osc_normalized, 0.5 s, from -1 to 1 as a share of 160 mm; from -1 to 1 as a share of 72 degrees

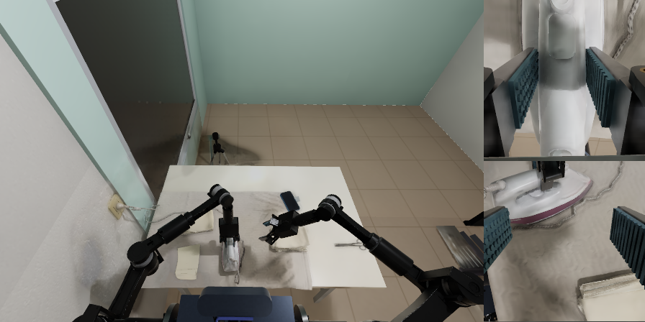R 412 -114 270, 18 55 -81, 95 -30 1, 67. L 422 49 97, -12 0 -99, 10 -100 -1, 33. Camera -60 -15 1257, 68 1 -73, 1 -100 0

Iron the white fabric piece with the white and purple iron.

[0.000, 0.000, 0.000, 0.000, 0.000, 0.000, -0.64, -0.060, 0.136, 0.150, 0.000, 0.000, 0.000, 1.00]
